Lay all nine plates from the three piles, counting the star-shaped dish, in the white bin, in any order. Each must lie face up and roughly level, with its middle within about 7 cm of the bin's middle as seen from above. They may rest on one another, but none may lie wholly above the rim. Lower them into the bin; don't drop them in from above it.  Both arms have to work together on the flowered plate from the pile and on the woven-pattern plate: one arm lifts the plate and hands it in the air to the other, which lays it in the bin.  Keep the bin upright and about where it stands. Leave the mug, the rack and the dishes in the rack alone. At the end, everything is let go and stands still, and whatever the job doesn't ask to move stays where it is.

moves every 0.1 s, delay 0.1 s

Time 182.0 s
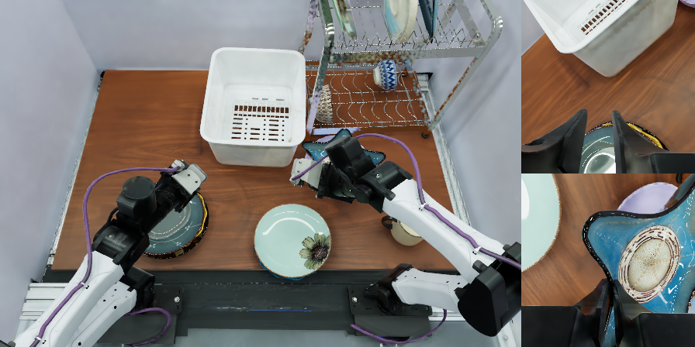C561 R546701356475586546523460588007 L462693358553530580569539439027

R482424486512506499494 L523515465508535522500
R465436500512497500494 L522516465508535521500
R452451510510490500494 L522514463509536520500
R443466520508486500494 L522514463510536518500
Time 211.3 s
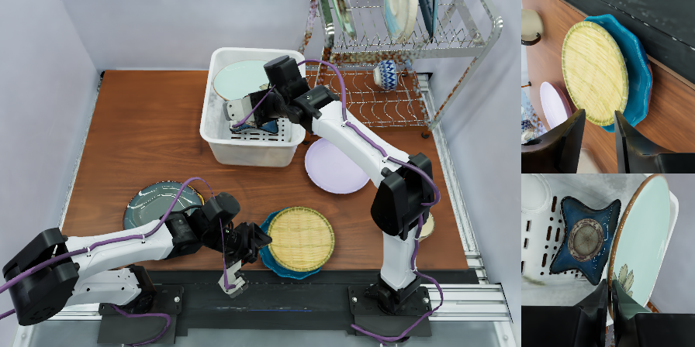C561 R499684408444565551480430568005 L506717322577562484437573473031

R506473519508510504496 L490527497496496509500
R507473515508508504496 L486525494496497509500
R506472514508507504496 L484525493495497510500
R506472514508507504496 L483527492495497511500
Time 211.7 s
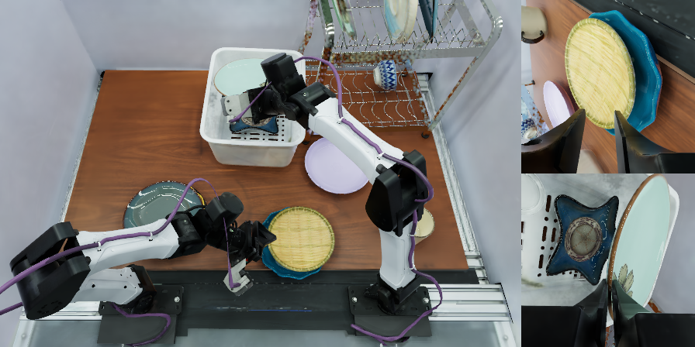C561 R499684410445566552482430569005 L508717324579560486439574474031

R506472514508507504496 L483528491495497511500
R505473513508507504496 L484526491495497511500
R504478511507505503496 L487520493496498509500
R502485507505503503496 L491511497497498506500
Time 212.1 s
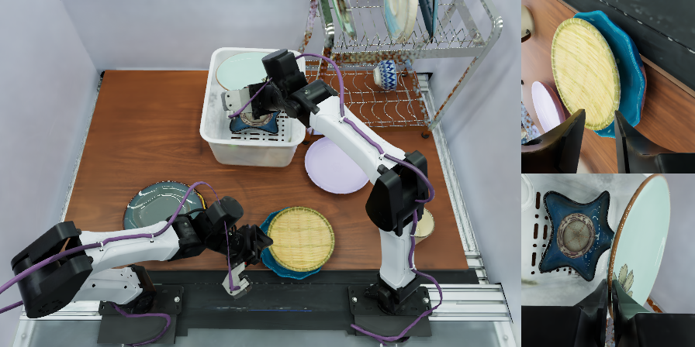C561 R500681412447563556486428568005 L506722322575564486435570471031

R500489503504501502496 L495505499498499503500
R498492501503500502496 L497502499
R498494499
R498495498
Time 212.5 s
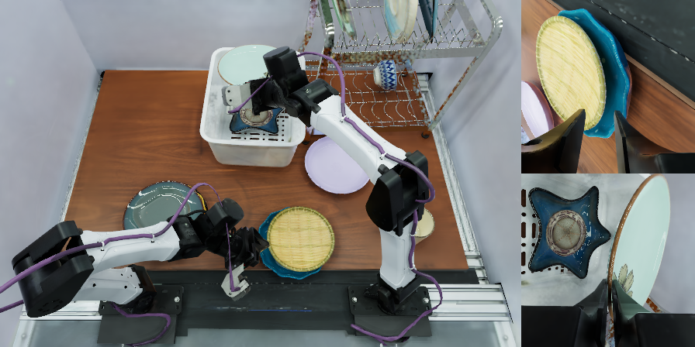C561 R500678414448561560488425565005 L504724322573567485432566468031

R499497497
R500498496 L501498500
R500499496 L502498500
R500499497 L502498500
R501499497 L502498500
R501499497 L502498500
R501499497 L502498500
R501500497 L501499500
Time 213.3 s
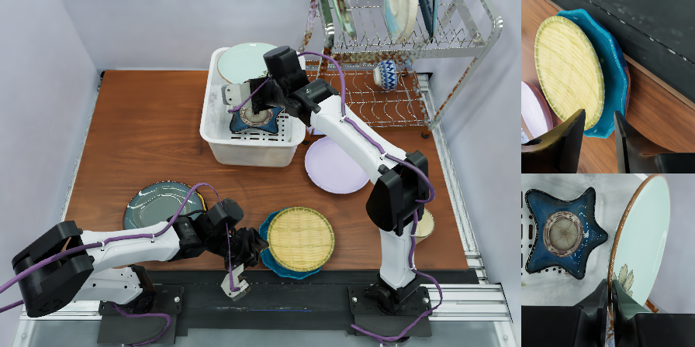C561 R500678414447560560489425565005 L504724322572567485432566468031

R501501498 L501499500
R500502499 L502498500
R499503500 L502499500
R499503500 L501499500
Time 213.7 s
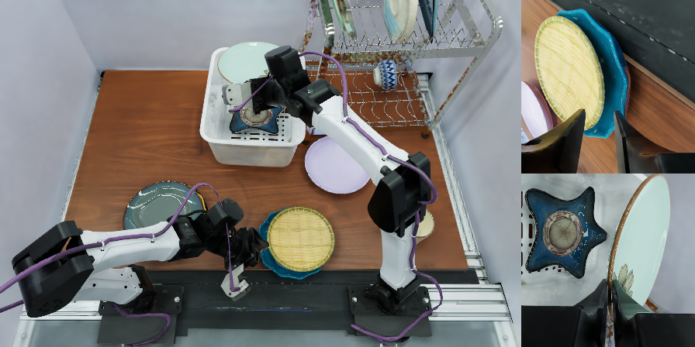C561 R501677414447559561489424564005 L504724322572567485432566468031

R499511503498500499496 L504499501500502498500
R499518505496500498496 L507499501500503497500
R498533509494500497496 L510502503500504496500
R496547513491499496496 L512503505501504496500
R495563515489499495496 L514504506502503496500
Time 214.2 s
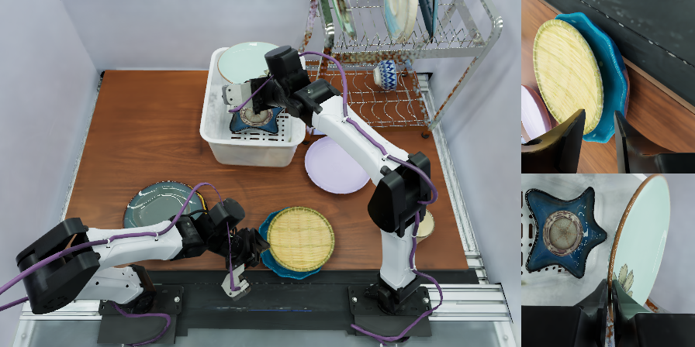C561 R500677414447559560489424565005 L505726321572567483432566468031

R495577516487499494496 L515504507502502496500
R497578513488499494496 L516503507503501495500
R497571508490499495496 L517502507503501495500
R498562505493499497496 L517502507503501495500
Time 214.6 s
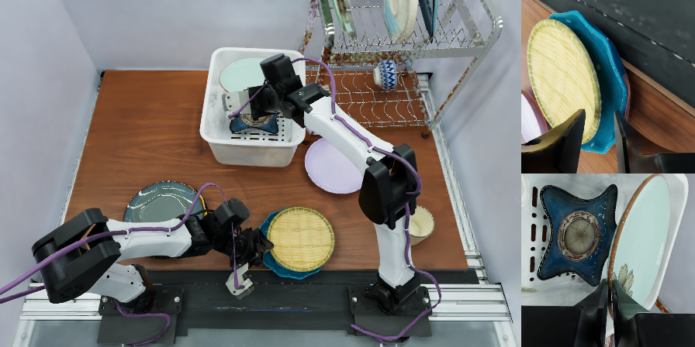C561 R500692416449567555486431571005 L507730323573566482432566469031

R497554505495499498496 L516502507502501495500
R497546506496500499496 L514500506502500495500
R497542506497500499496 L512499504502500496500
R498535506497500499496 L509497502501500497500
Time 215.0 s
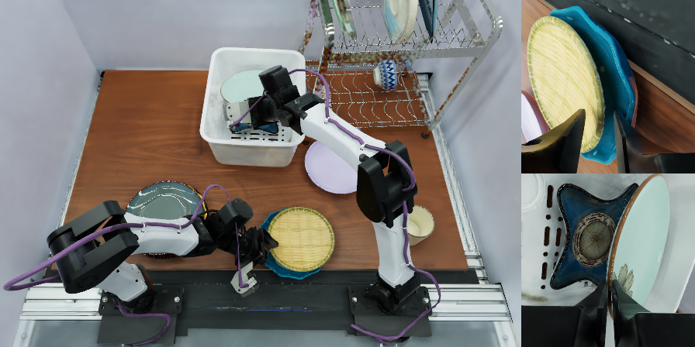C561 R500701416450568553485433572005 L510732325574564483434569471031

R499531504496500498496 L507496501
R499528503496500498496 L505496501
R499528503495500498496 L505497500
R500529503495500497496 L505497500
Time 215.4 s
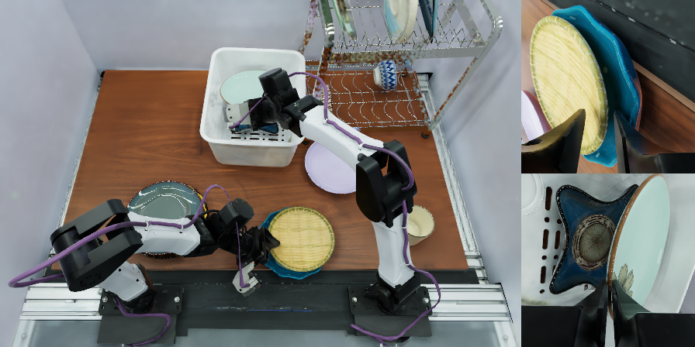C561 R499702417449567554486432572005 L511732325575564483434570471031

R500529502495500497496 L504497500
R501527502495500497496 L504497501
R501518501496500498496 L503497501
R501505500 L503497501
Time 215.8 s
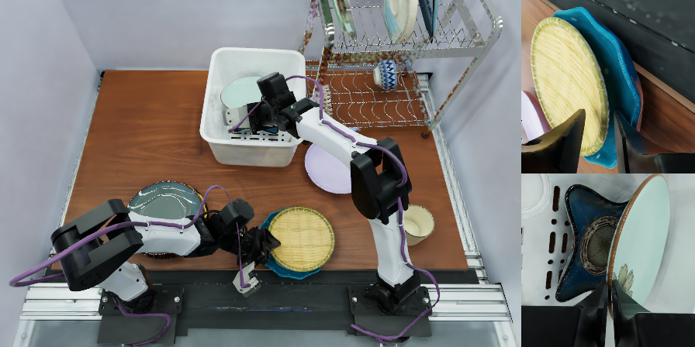C561 R499709417451570551484435574005 L512732325575563483435570471031

R500496500 L503497501
R500496499 L503497501
R500496499 L502498501
R500496499
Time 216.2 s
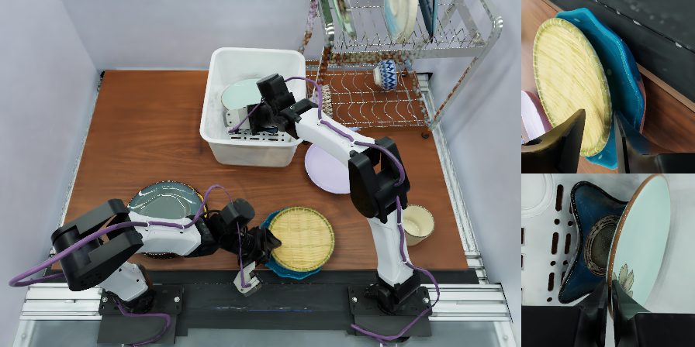C561 R499711417451571551484435574005 L512731325576563483435570471031

R500496499
R500496499
R500497499
R500497500
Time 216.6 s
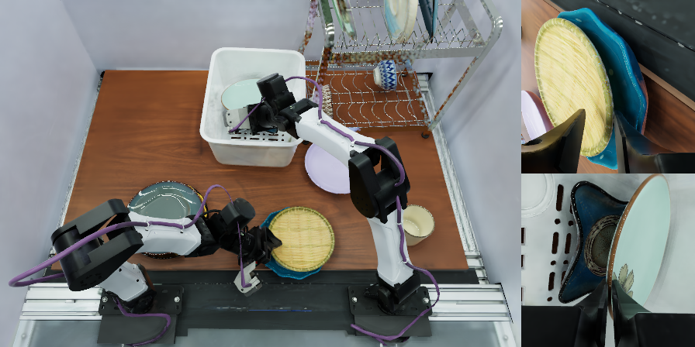C561 R499710417451571551484435575005 L512731325576563483435570471031

R500497500
R500497500
R500498500
R500498500
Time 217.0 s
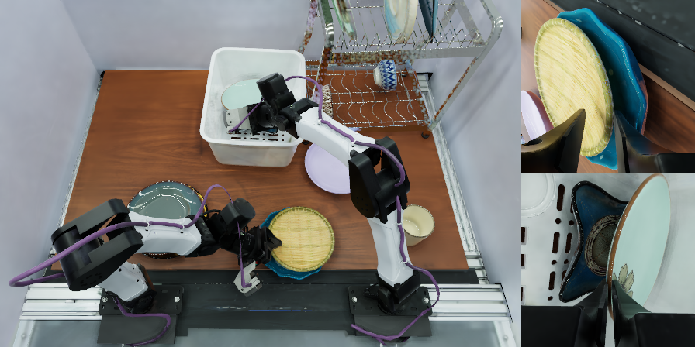C561 R500710417451571550484436575005 L512731325576563483435570471031

R500498500
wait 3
R500503499498500500508
R501507498496500500500
R501513496492500499500
R501521493487500498500
R502529492484500496500
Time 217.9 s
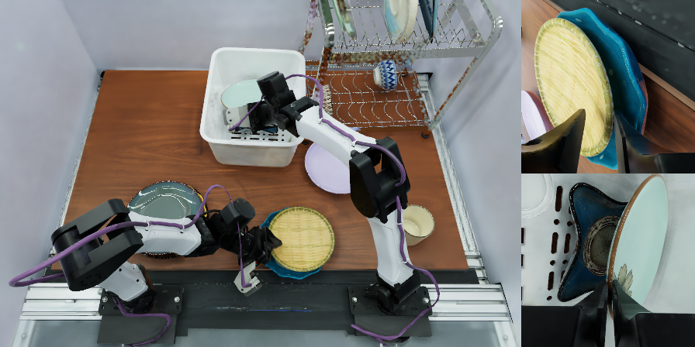C561 R499709417450571550485436575005 L512731325576563483435570471031

R502539490481500495500
R504542488482500494500
R506546485482499494500
R507548484483499494500
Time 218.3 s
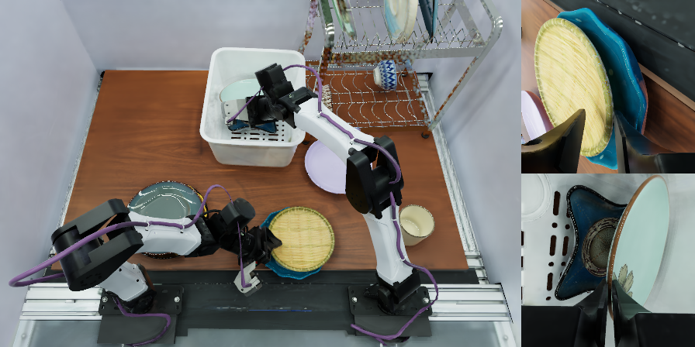C561 R498708419450573546485441579005 L512731325576563483435570471031

R507550483482499494500
R507553482482499493500
R507555481483500493500
R507557480484500493500
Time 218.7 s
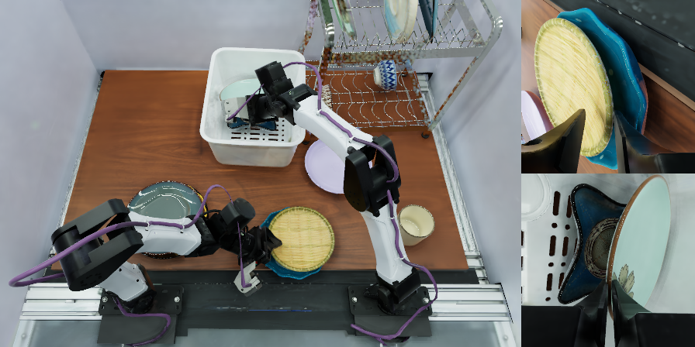C561 R498708420450574544485442580005 L512731325576563483435570471031

R507555479485500493500
R508555479485500494500
R508555479485500494500
R508555479485500493500
R508553478484499493500
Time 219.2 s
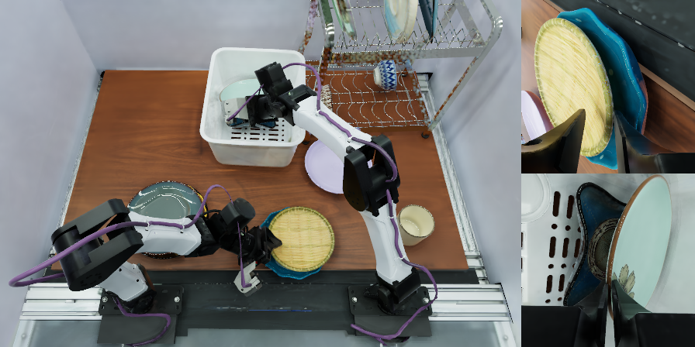C561 R498709420450574544485442580005 L512731325576563483435570471031

R508553478484499493500
R508550479485500493500
R508545481487500494500
R508536484489500494508
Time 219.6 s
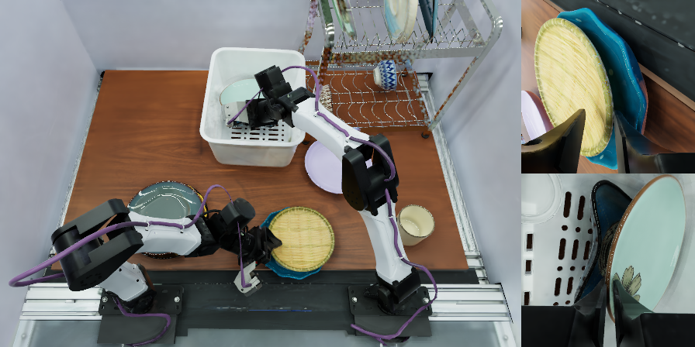C561 R498714418450577540484446583008 L512731325576563483435570471031

R507527487491500495500
R506520489493500496508
R505515491494501497500
R504511492495501497508
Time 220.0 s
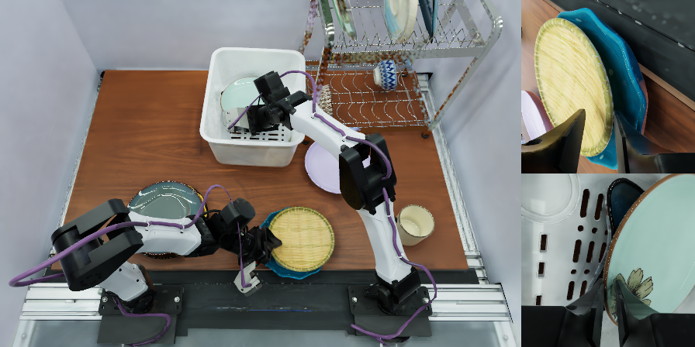C561 R499720416452580536483451585013 L512731325576563483435570471031

R503505495497500498500
R503503495
R503502497
R502502497
R502502497
R502502497
R502501497
R502502497
R502501497
R502501497
R502501498499500499522 L500500500501500500469
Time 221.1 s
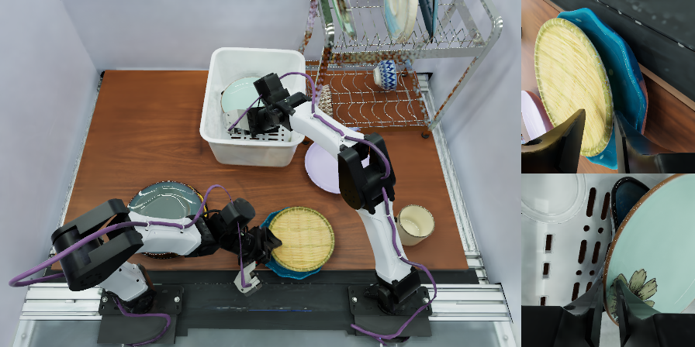C561 R499721416452581535483452586014 L512731325576563483435570471031

R501501499499500499522 L500500501500500500469
R500499500498500499518 L500500501501500500481
R497494505 L498502500500500501490
R494486508500500501500 L498501500500500501490
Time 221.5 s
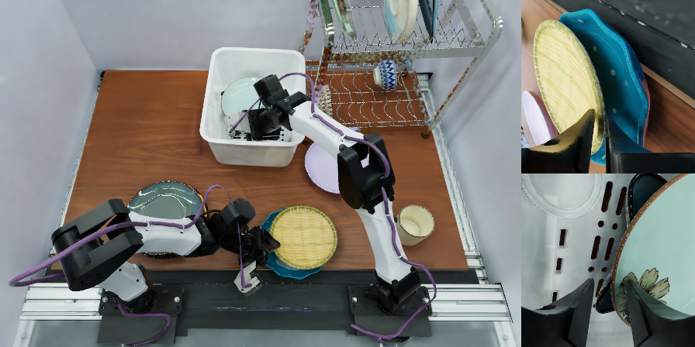C561 R501723413455584531481458589036 L513731325576562483436571472011

R494482506498500502500 L498501500500500501490
R495474502495500501500 L498498500501499499490
R495465497494500502500 L498495500502499497490
R498449491496499503500 L499488500504499494490
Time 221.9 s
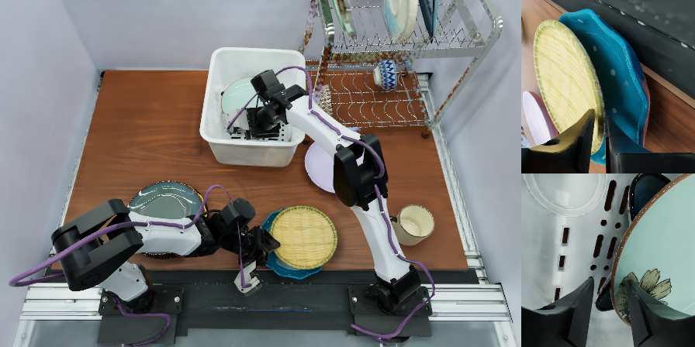C561 R501722412459588524480465592036 L513731325577562483436571472011

R500435486499499505500 L499482500506499491490
R507419482505495509500 L498473501507499490490
R511406482510493513500 L498467501507499489491
R518390478516489517500 L496462503506498491493
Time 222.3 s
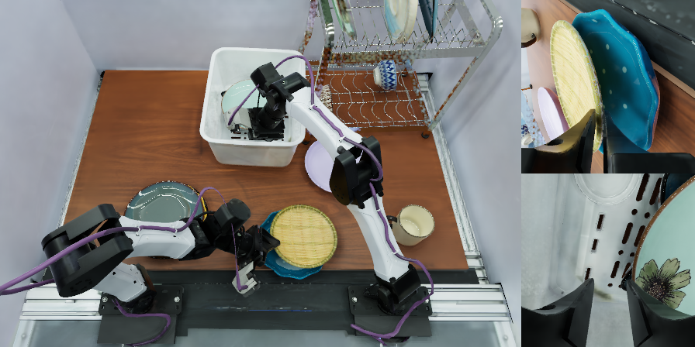C561 R505717403463592510479481596036 L513725325581557486441577476007

R522376474521486521500 L492459506504496492494
R524378469525483523500 L489452512503494492494
R525387466526481524500 L487446517503493492494
R526403460527480523500 L484443523502491493494
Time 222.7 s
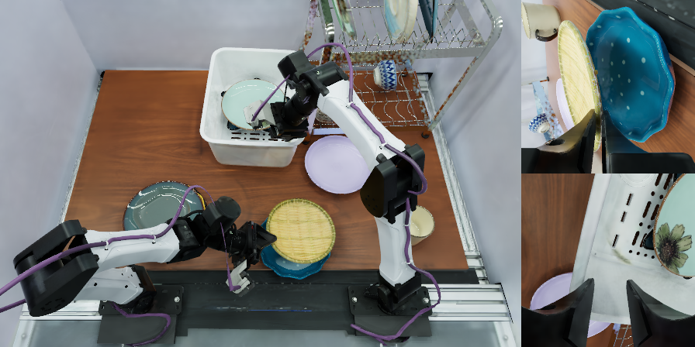C561 R517694389454589508474478594035 L510716326584553491446581476007

R526414456528479523500 L483439525502492494494
R526427450530479522500 L480441524502492495494
R525432446533478523500 L478446520501494496494
R518442441537477523500 L478452514501496496494
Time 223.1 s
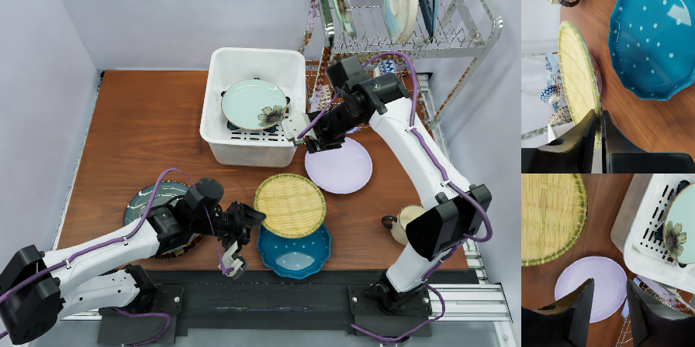C561 R530678370441580507466467588035 L503702335586551503452583471007

R512450437540476523500 L480456510501497496494
R499464437544474522500 L482458507503498496494
R489473442548473522500 L485458506504499496494
R478483460548475521500 L488460506505500496494
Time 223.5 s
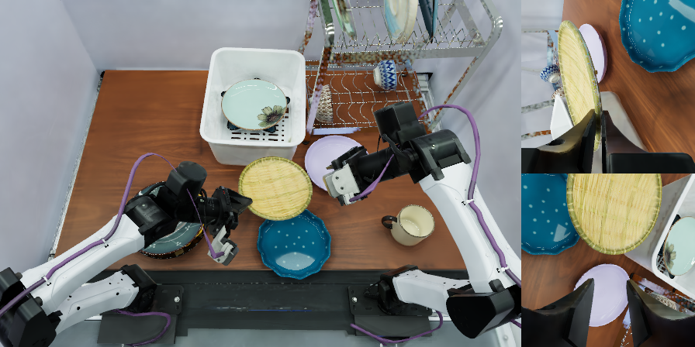C561 R539674344428569509459447574035 L495693340585552510454582465007

R470488477547477520500 L490462506505500495494
R463484501540482518500 L493467504505501495494
R463478517534488516500 L495469503505501495494
R470468527529494515500 L499472500506503495494
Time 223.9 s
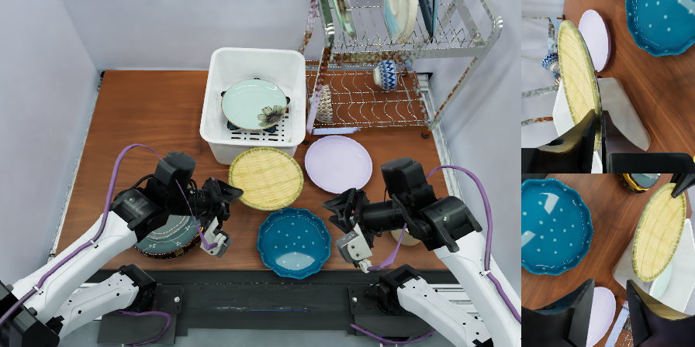C561 R535683329420559508452429552035 L491688343584553514455581463007

R478462527526497514500 L502473500506504494494
R485460524524499512500 L504475499506504494494
R487462520522500511500 L505476499506504493494
R489463518521500510500 L506475500507504493494
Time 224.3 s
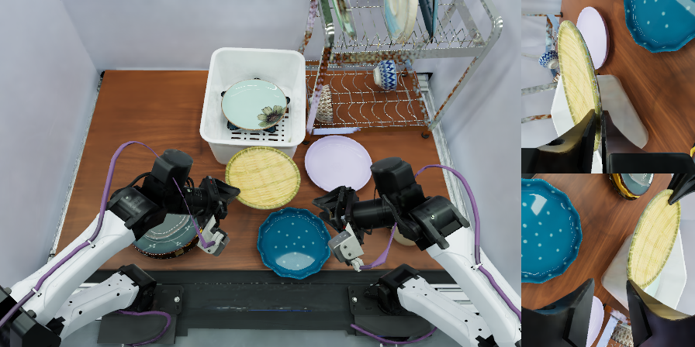C561 R531684331418556508453425547035 L489687343583554514454580462007

R489463517521499510500 L506475500507504493494
R490466516519499510500 L506476500507503493494
R491470515516499509500 L505482501505502495494
R492475514514499507500 L503490502503501497494
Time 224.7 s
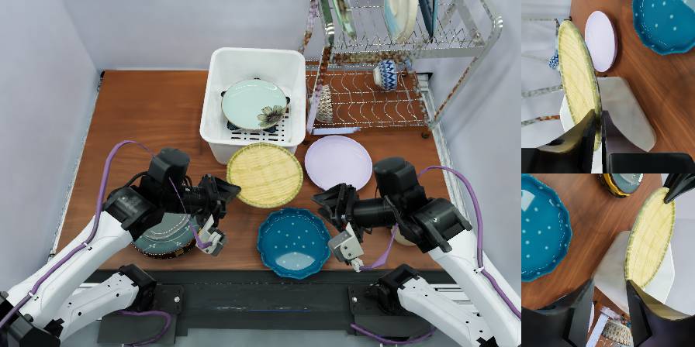C561 R531681333416553511455421541035 L490683342585550514456583466007

R493479512511499506500 L502496503
R494483510509500505500 L501500503
R496486507507500504500 L501502502
R497490505505500503500 L501503502
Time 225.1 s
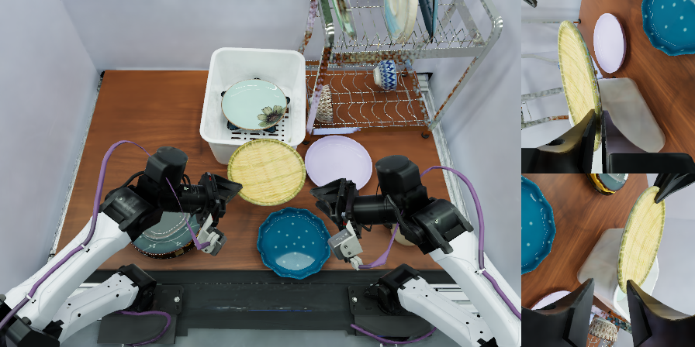C561 R529677335414549515458416535035 L491680342587548514458585469007

R499494502 L500503501
R500497501 L500503501
hold
hold
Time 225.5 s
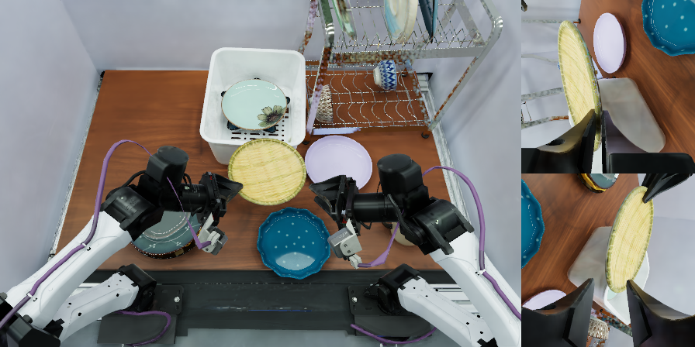C561 R529675336413546517460414531035 L491680343587548514458585468007

hold
hold
hold
L499501501
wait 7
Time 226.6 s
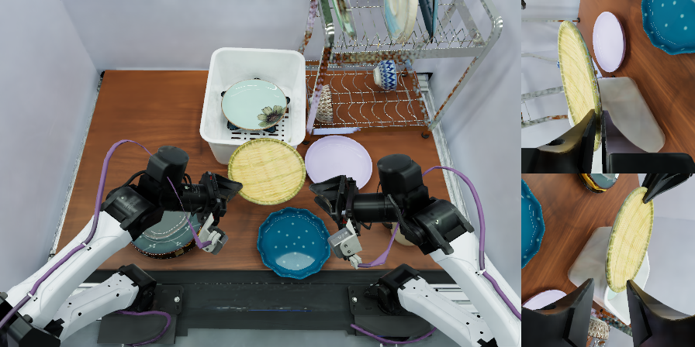C561 R529675336413547517460414531035 L491681343586548514458585468007

hold
hold
hold
R497501501498499501512
R494503503496499502512
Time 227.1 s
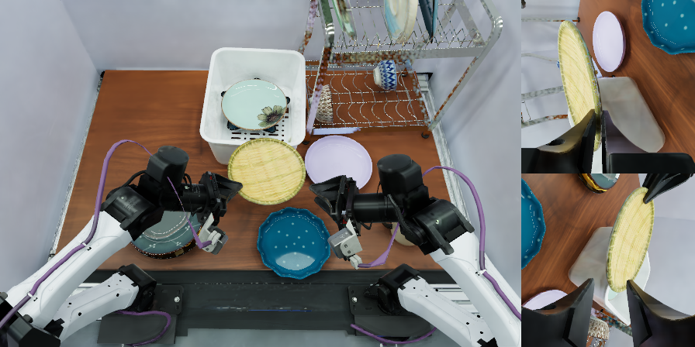C561 R529675336413547516460414532037 L491681343586548514458585468007

R490507506494499503509
R487509509493499504500
R484511512493499503500
R483515513494500501500
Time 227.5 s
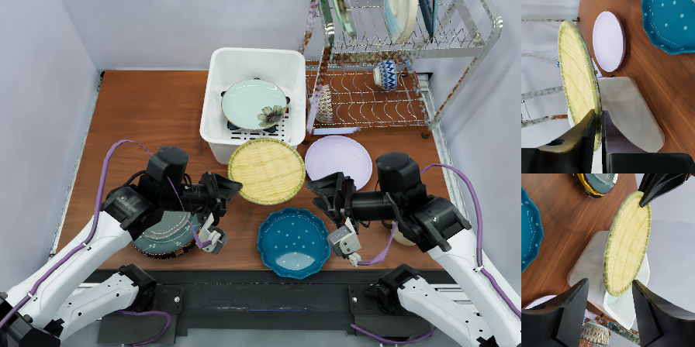C561 R527675337412545514461414533047 L491681343586548514458585468007

R483517512495500499500
R484518511496501499500
R487517510497502498500
R490517511497503498500
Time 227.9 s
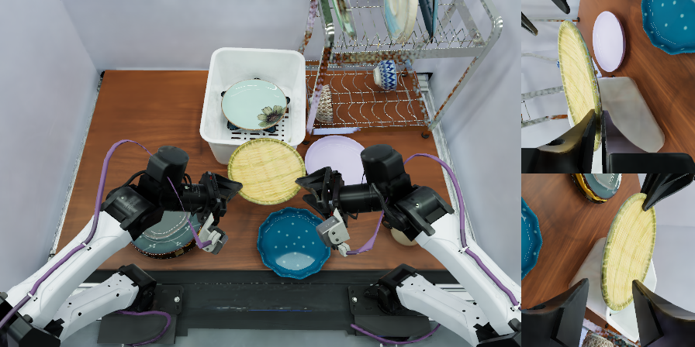C561 R522678340412546510461416537047 L491681343586548514458585468007

R492518510497503497500
R494518509497503497500
R496515506498503498500
R498513504498503498500
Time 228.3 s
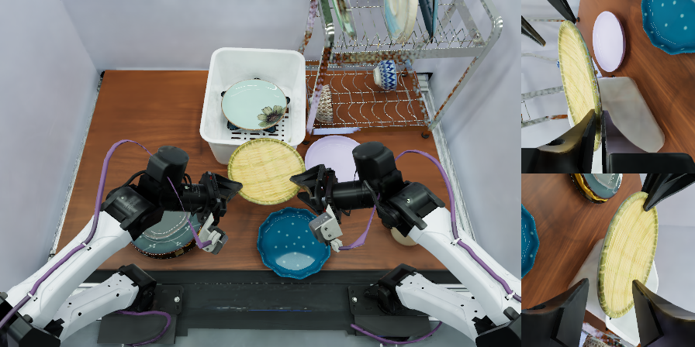C561 R519679342412547510460416538047 L491681343586548514458585468007

R499512503498502498500
R500513502498502498500
R500513502498502498500
R500513502498502498500
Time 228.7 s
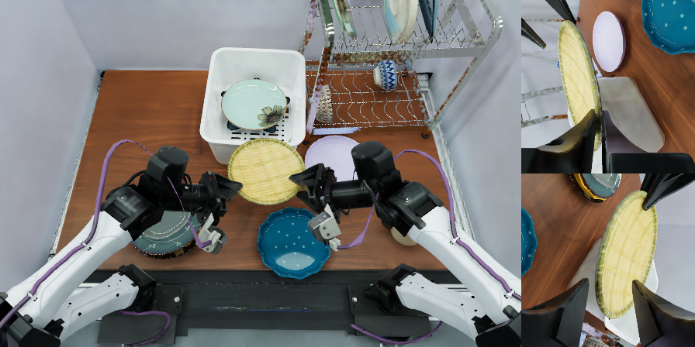C561 R519680342412547510460416538047 L491681343586548514458585468007

R500510501498501498500
R500505502
hold
hold
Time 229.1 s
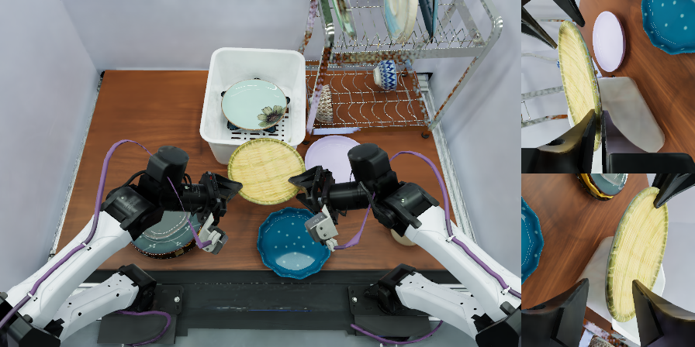C561 R519683343413549511459418540047 L491681343586548514458585468007

hold
hold
R500499500500500501460
R500500500500500501460
R500500500500500501464
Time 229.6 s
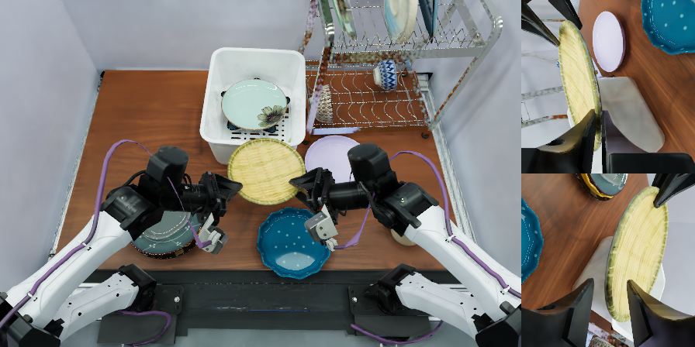C561 R519683343413548511459418540022 L491681343586548514458585468007

R500500500500500500492
R500499500500500500493
R500499500500500500493
L500500500501501499524
L500500500501501499524
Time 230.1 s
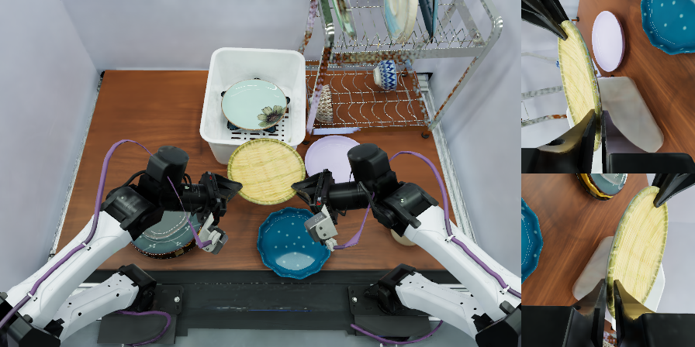C561 R519683343413548511459418540008 L491681343586548514458585467007

L500500499501501499522
R500500499500500500494
R500499500500500500494 L500502498
R500499500500500500494 L500502498
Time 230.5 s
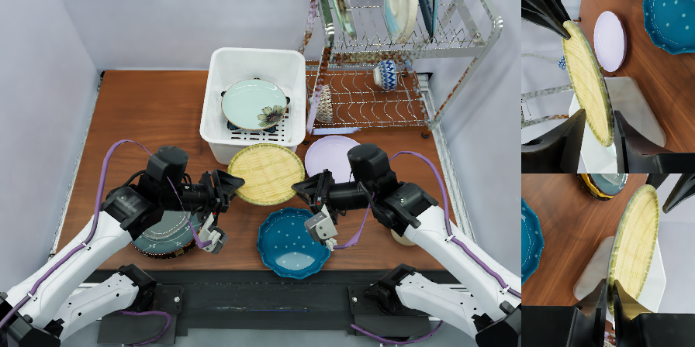C561 R519683343413548511459418540007 L491680343587548515458585469030

L500502498
L498501497
L497500496
L492496493
L488494489
L483491484498500502500
L479488480497499503500
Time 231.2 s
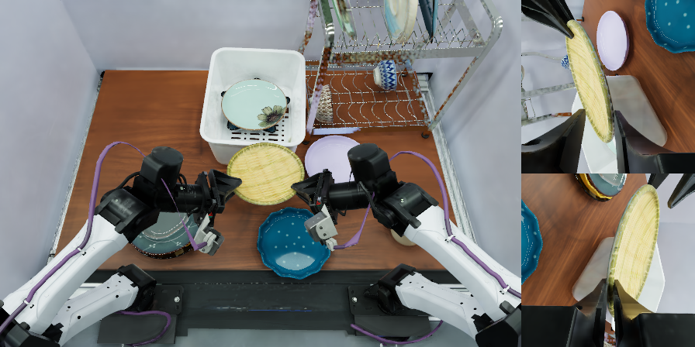C561 R519683343413548510459418540007 L489678342587546515460586470031

R500499503 L475488476493493506500
R497495508502501501494 L470495473487488509500
R493490519504503501494 L466510471480480513500
R490486529505505500494 L464521473475474516500
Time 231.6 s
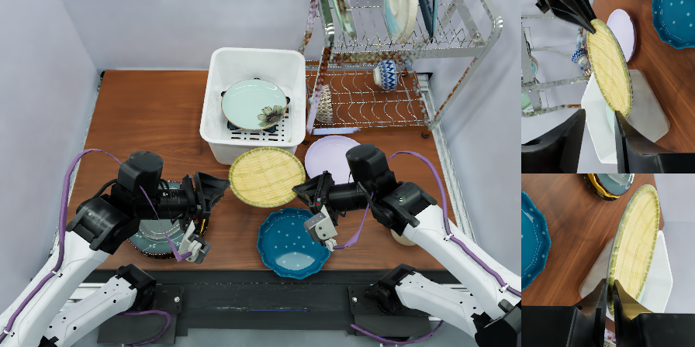C561 R520685343415551509457421543007 L483669336587545520462588470031

R485479545507509500494 L463532476471468519500
R482471557509512500494 L461538481469463521500
R479468569510515501494 L460538485472457520500
R478467576509518500494 L459535489476453519500
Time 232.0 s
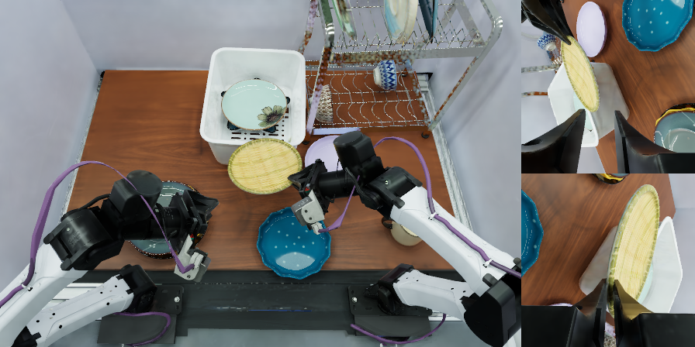C561 R517686353419557515456424548007 L478672325578558523460575447031

R478470581508520500494 L460534494481449517500
R480472583506521500494 L460534501486445516500
R481475582505522501494 L462536505492444514500
R483477581504523501494 L463538507498444512500
